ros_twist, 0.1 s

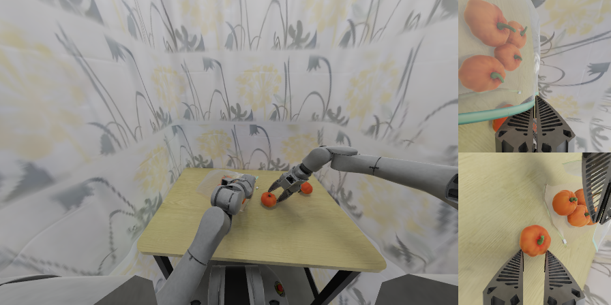R 403 -226 43, 23 36 -90, 75 52 40, 56. L 421 -106 138, 79 -42 -44, 42 -15 89, 3. Base. Camera -126 24 593, 89 0 -46, 0 -100 -1

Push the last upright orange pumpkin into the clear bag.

right_twist: {linear: {x: -0.072, y: 0.055, z: 0.007}, angular: {x: 0.18, y: 0.22, z: -0.33}}
right_gripper: {position: 0.056}
left_twist: {linear: {x: 0.000, y: 0.000, z: 0.000}, angular: {x: 0.00, y: 0.00, z: 0.00}}
left_gripper: {position: 0.000}
cmd_vel: {linear: {x: 0.000, y: 0.000}, angular: {z: 0.00}}
